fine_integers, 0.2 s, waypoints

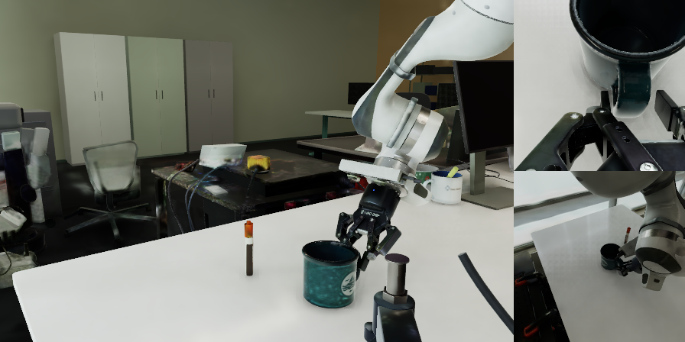R 557 -78 49, -9 64 -76, 99 13 0, 47. Camera 12 531 408, 80 -56 -21, -57 -82 0
55711,-7849,4945,-16785,-19120,-6101,4749

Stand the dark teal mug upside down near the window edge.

55711,-7849,4945,-16782,-19123,-6102,819
